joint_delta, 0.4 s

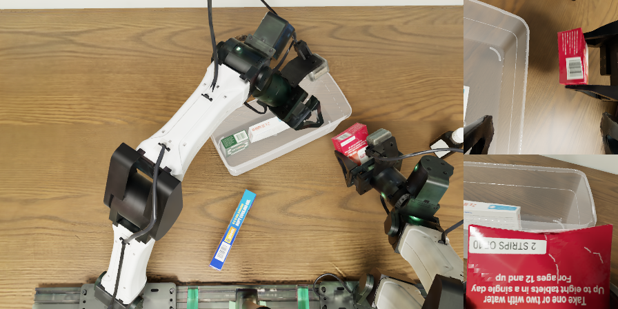R joints -17 70 14 26 -42 -25, 309 -230 114, 81 45 -39, 50 -87 2, 68. L joints -35 123 116 -58 38 8, 355 -117 194, -8 -69 -72, -75 -44 50, 73. Camera 25 34 900, 32 0 -95, -1 -100 0

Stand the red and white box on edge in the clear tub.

R491475517519477493496 L482571567516599435503
